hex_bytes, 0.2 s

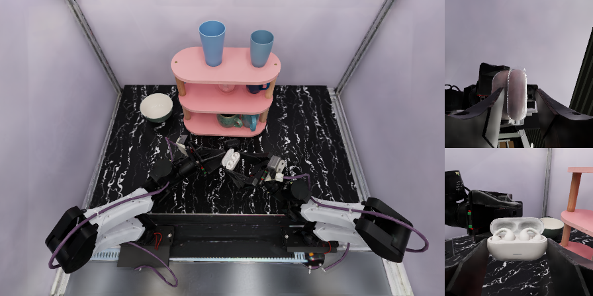R 34 691 346, -79 -42 45, 50 -1 86, 68. L -6 683 366, 84 -12 53, -23 -97 13, 41. Camera 973, -1 87 50, 100 1 0

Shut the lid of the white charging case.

800800800800800800ADF8077FC80380080080082E
